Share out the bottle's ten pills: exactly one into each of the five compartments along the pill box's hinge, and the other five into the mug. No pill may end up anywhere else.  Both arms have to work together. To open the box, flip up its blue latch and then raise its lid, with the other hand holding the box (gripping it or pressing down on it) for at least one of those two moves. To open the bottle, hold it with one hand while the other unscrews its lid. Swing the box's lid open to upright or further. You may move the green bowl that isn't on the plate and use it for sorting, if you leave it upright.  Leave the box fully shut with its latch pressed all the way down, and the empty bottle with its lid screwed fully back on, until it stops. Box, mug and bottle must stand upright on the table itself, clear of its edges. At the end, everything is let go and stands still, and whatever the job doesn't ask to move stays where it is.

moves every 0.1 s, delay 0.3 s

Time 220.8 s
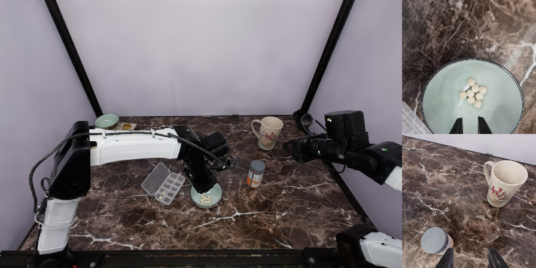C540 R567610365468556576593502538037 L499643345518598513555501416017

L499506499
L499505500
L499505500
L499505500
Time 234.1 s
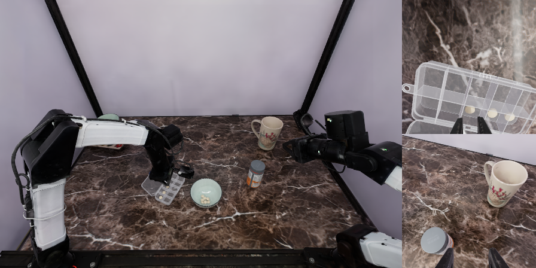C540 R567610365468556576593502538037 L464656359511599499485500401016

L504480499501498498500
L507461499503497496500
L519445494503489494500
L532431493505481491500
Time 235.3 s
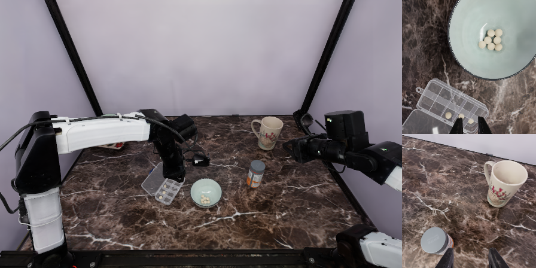C540 R567610365468556576593502538037 L480638350519598503518500402017

L547510499506474491500
L542509502507478491500
L531501507507484492500
L524495510507489493500
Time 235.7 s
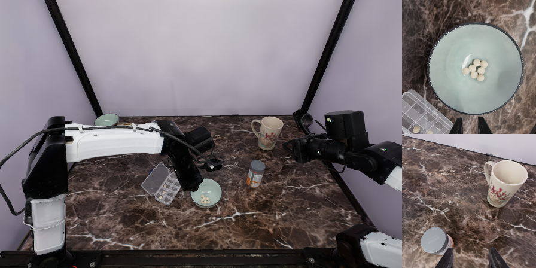C540 R567610365468556576593502538037 L491642343519598508541499409017

L519491511506493494500
L517491511506495494500
L516492510506496495500
L514493509506497495500
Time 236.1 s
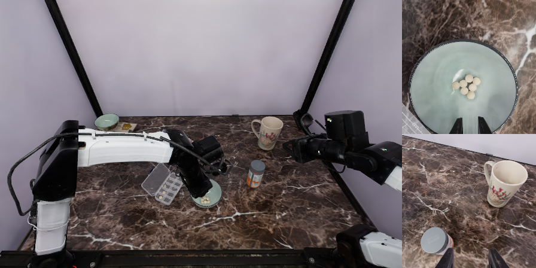C540 R567610365468556576593502538037 L496645342520597511553499415017

L512494507505498496500
L509495504504499497500
L506497502
L503499501
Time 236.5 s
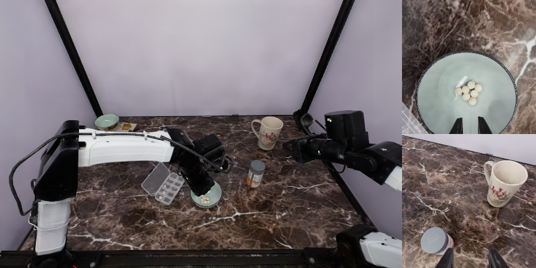C540 R567610365468556576593502538037 L498644344522596515555500417017

hold
L498501499
L498501499
L498501499
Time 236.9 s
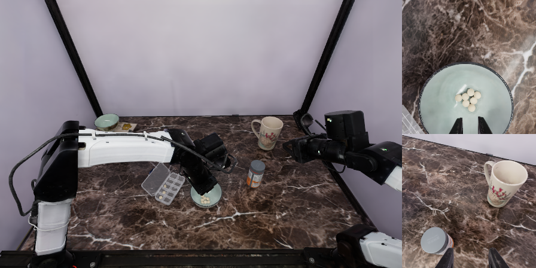C540 R567610365468556576593502538037 L501643344524595518556501417017

hold
hold
L498501499
hold
L498501499
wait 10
L504509503
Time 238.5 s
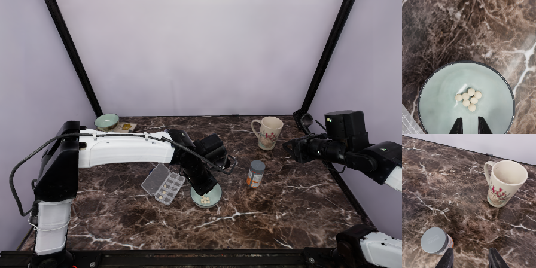C540 R567610365468556576593502538037 L500643344524595518556501417017

L509519505
L510528506
L509535506
L506531505
L506525505
L507519505
L507518505
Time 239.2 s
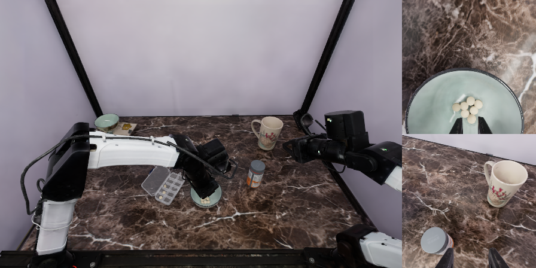C540 R567610365468556576593502538037 L501650345523596517556502417017

L504516504
L503515504
L503514504
L503513504
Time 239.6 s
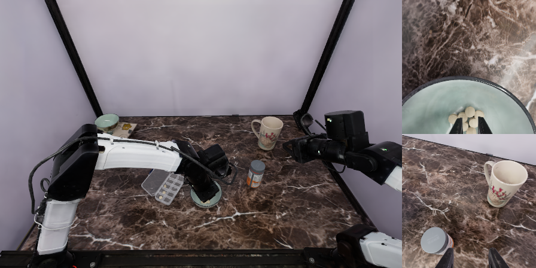C540 R567610365468556576593502538037 L502654345524596518556502417017

L501514503
L499514502
L497513501
L498511501
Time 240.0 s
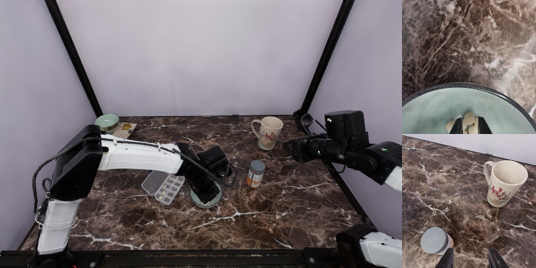C540 R567610365468556576593502538037 L503656345524595518556501417017

L499508501
L499507501
L499506501
L498506501
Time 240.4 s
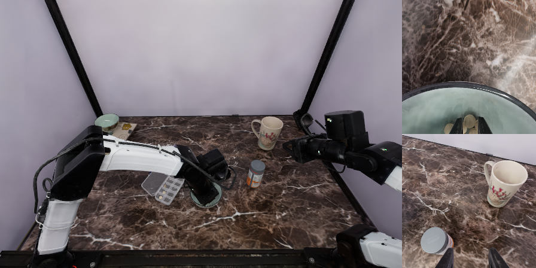C540 R567610365468556576593502538037 L502658345524595518556501417017

L498506500
L498506500
L497506500
L497505499
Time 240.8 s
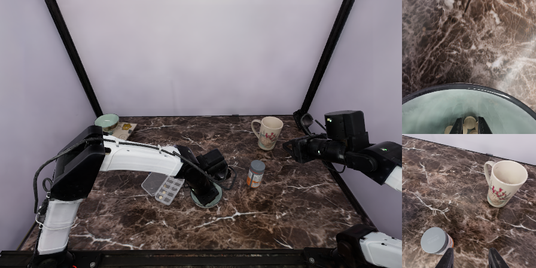C540 R567610365468556576593502538037 L503659345525595519556501417017

L497505499
L498501500500500499500
L499497502502500497500
L500498503502501497500
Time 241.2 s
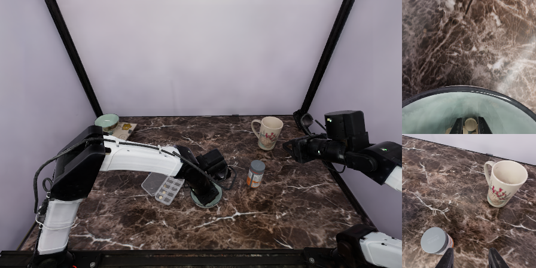C540 R567610365468556576593502538037 L503659346525595519556501417017

L501498503
L501500502
L500502501
L500503501
